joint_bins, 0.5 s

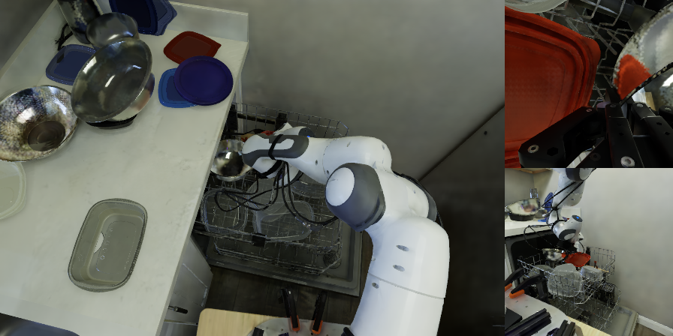R joints -11 69 33 -94 14 177 -31, 678 263 -230, 27 50 -83, -32 85 41, 7. Camera 88 197 825, 45 5 -89, 11 -99 0

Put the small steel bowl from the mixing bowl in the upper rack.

129 134 128 133 126 129 127 0
